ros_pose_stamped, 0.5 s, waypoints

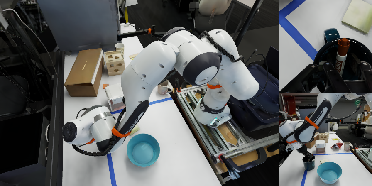R 587 -34 84, -32 -33 -89, -73 69 1, 38. Camera 529 366 871, -18 -62 -76, -96 28 0
pose: {position: {x: 0.5872, y: -0.0340, z: 0.0845}, orientation: {x: 0.387, y: -0.892, z: 0.089, w: 0.216}}
gripper: {position: 0.0376}

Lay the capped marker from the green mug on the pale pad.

pose: {position: {x: 0.5851, y: -0.0356, z: 0.0798}, orientation: {x: 0.388, y: -0.896, z: 0.084, w: 0.200}}
gripper: {position: 0.0001}
